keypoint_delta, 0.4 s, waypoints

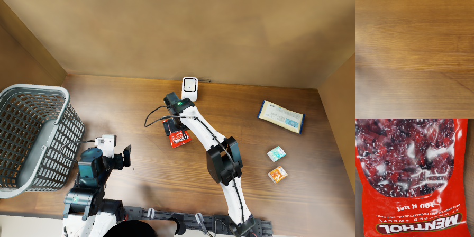R 5 817 377, -5 99 11, 96 1 29, 106. L -242 680 236, 4 58 82, 100 1 -5, 106. Camera 900, 0 88 47, 100 0 0

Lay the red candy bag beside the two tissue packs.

R491500504498501506505497512 L500500500504500499495500500
